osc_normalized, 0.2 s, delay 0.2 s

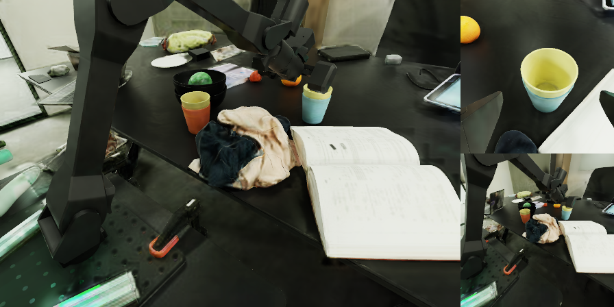R 580 -57 140, 82 -7 -57, -9 -100 0, 86. Camera -19 -326 374, 60 54 -59, 65 -76 -2

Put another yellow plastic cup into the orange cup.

[0.073, -0.011, -0.034, -0.003, -0.005, -0.007, -1.00]
